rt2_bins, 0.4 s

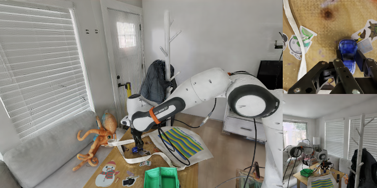R 645 45 21, 1 0 -100, -79 61 -1, 31. Camera 262 575 629, 50 -79 -37, -86 -51 -6

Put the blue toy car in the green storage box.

0 128 128 148 128 128 128 255
